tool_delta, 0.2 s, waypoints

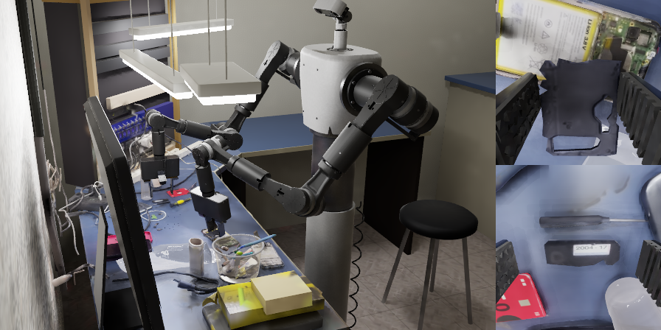R -336 832 1969, 0 100 0, -94 0 -34, 74. L -105 828 1639, 15 98 13, 72 -2 -70, 47. Camera 875, 0 34 94, 100 0 0

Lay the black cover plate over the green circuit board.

R500500500500500500499 L523537511496501529496
